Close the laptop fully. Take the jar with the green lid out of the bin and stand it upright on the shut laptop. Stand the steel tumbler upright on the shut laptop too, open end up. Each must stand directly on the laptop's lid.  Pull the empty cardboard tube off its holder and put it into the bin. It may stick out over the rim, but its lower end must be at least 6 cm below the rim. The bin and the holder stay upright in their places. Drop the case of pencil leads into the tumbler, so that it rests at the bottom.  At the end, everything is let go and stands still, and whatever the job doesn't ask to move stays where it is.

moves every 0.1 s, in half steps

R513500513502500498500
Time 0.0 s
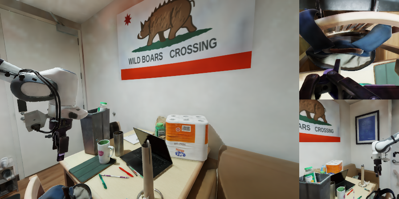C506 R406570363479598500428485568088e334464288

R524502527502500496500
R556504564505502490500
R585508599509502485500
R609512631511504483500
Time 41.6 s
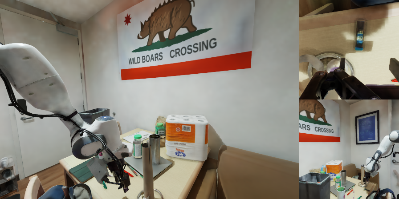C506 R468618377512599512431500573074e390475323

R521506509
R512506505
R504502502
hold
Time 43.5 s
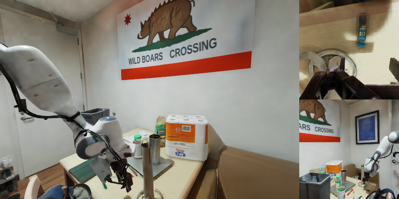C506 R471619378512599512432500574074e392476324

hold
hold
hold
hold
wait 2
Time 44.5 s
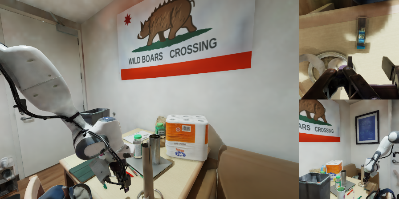C506 R470620377512599511432500573048e392477325

R510578505502502498489
R513590509
R515588509
R519582511
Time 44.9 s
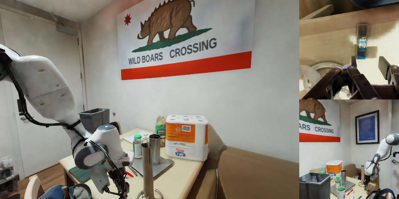C506 R468628377512599511432500574042e396480327

R523568511
R525556512
R525544512
R523538511
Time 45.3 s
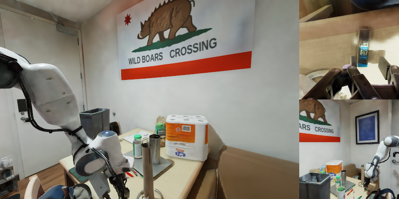C506 R468635377511599511432500574042e400484329

R523530511
R523526509
R521524509
R521522509
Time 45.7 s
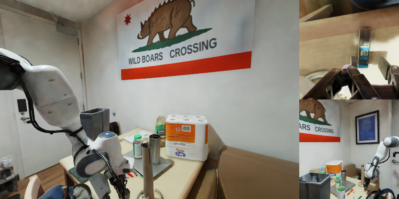C506 R468636377512599511432500574042e401485329

R521522509
R521522509
R516520507
R512516505
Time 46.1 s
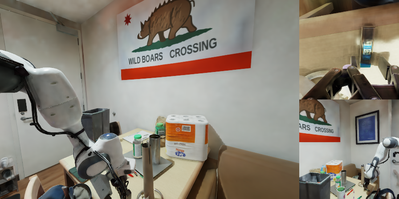C506 R470638378513599512433500574042e403487330

R506510504
hold
hold
R498494498
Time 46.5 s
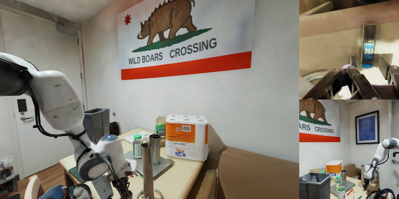C506 R471640379513598512433500574042e404488331

R498494498
R496494496
R496494496
R496494496
R496494496
R496494496
R496494496
R496494496
R496496496
R494498496
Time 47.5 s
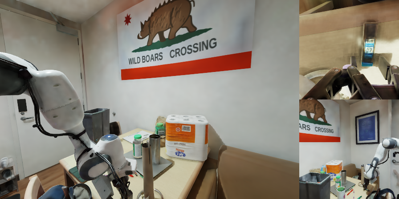C506 R472639379513598512433500574042e404488331

R494498496
R496500496
hold
hold
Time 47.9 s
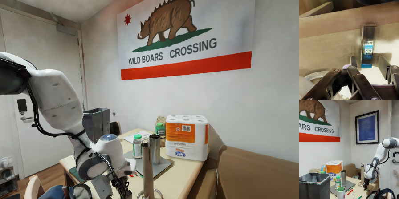C506 R471639378513598512433500574042e403488331

hold
hold
R500500500500500502460
R500500500500500502460
R500500500500500502460
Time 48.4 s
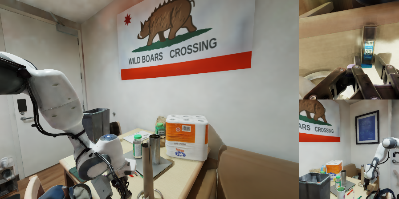C506 R471639378513598512433500574030e403488331

R500500500500500502470
R500500502500500502479
R500500502500500502482
R500500504500500500482
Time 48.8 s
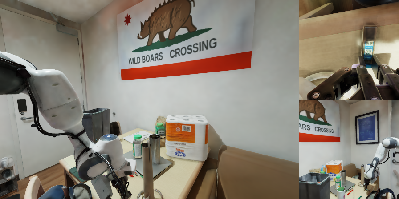C506 R471639378513599511433500574018e403488331

R502500504500500500482
R502500504
R502500504
R502500504
R502500504
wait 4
R496488500
R490474501
R482434505502500498490
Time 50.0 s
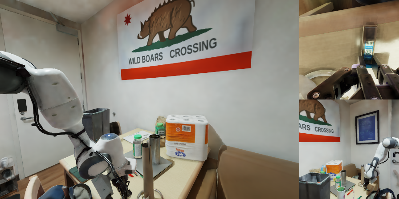C506 R471637379513599512432500574018e402486330

R473396510
R478362531509502491490
R485338549513502485490
R505336572519502479490
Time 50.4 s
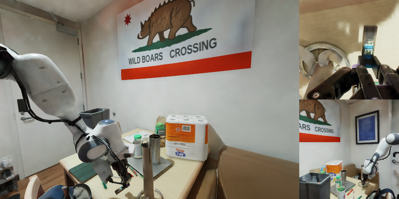C506 R472619387518597517432500573018e393478328

R518346587523502476490
R530358598524504474490
R541366608526504472490
R552368617528504470490
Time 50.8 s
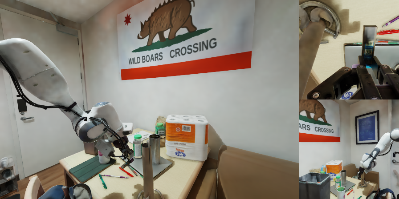C506 R475599400529592526432501574018e385472327

R556368625530502470490
R562368626530502468490
R566370624530502468490
R576376625530502466490
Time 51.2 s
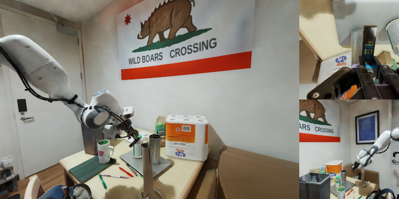C506 R484575421544581540433500574018e381472330

R584382627528502466490
R605406631530502466490
R623428638530502466490
R645472637530500466490
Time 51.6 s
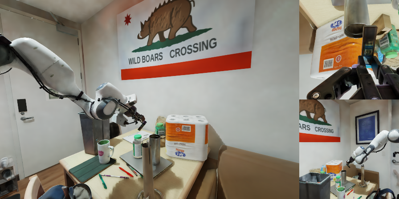C506 R495557439556567550434499575018e383476337

R661506634528500464490
R639562605522500470490
R609604579516500475490
R568620552511498483490
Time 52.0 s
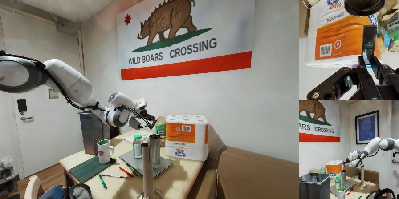C506 R511560450562556555434499575018e394489348

R536616532507498488490
R519594519505498492490
R511574509505500492490
R508556503504500494490
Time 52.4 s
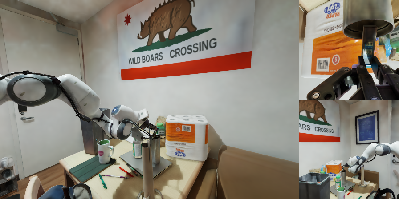C506 R514576454563553557434499575018e400500354

R506548502504502494490
R506538502504500494490
R504532502504500494490
R506526502502500494490
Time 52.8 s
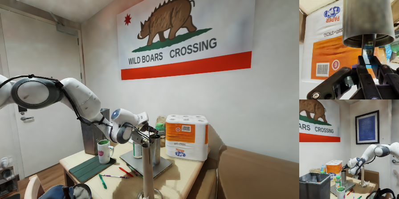C506 R514580454563552557434499575018e400503355

R506522502
R506518502
R506516502
R506516502
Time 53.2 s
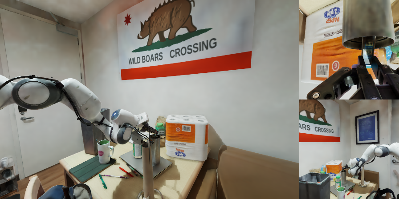C506 R514581454563552557434499575018e401504356

R506516500
R504516500
R502512502
R502506502
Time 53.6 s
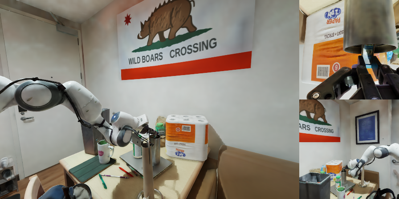C506 R514583453564551557434500575018e401505357

hold
R502494500
R500494498
hold
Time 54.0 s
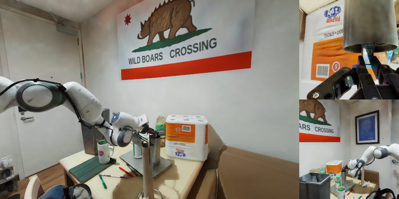C506 R515583454565550557434500575018e401506357

R498500496
R498500496
R498500496
R498500496
R498500496
R498500496
R498500496
R498500496
R498500496
R498500496
R498500496
R498500496
R498500496
R498500496
R496502498
hold
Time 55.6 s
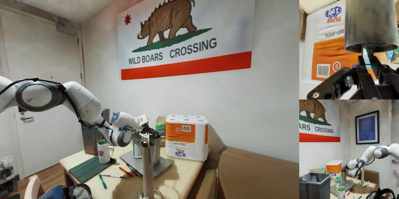C506 R515583453565550557434500575018e401506357

hold
hold
hold
hold
